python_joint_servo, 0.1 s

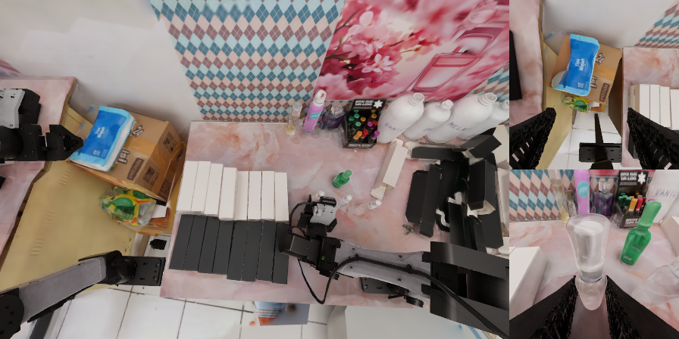R joints 75 103 38 -6 68 71, 225 -175 50, 93 -14 -35, -15 -99 0, 35. L joints 13 76 99 -84 6 10, 274 445 314, 49 1 -87, 1 -100 0, 94. Camera 67 -3 705, 36 3 -93, 3 -100 -2
right.servo_j([1.310, 1.804, 0.656, -0.109, 1.188, 1.233])
right.gripper.move(0.035)
left.servo_j([0.219, 1.331, 1.734, -1.466, 0.107, 0.174])
left.gripper.move(0.094)

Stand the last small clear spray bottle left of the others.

right.servo_j([1.312, 1.807, 0.660, -0.115, 1.192, 1.232])
right.gripper.move(0.046)
